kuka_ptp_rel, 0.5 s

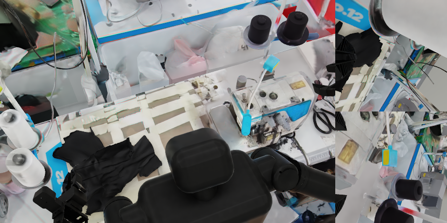R joints 36 -52 -91 -121 -20 65 96, 265 -549 299, 72 39 -57, 48 -88 0, 94. L joints 26 11 80 -151 143 80 54, 263 344 172, 88 -13 -46, 11 -88 47, 9. Camera -251 197 1327, 48 -18 -86, -35 -94 0

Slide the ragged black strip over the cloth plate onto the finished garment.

L: PTP_REL {A1 -1.17, A2 -0.96, A3 3.07, A4 3.87, A5 -6.22, A6 4.26, A7 -7.57}
L: GRIP(0.0)
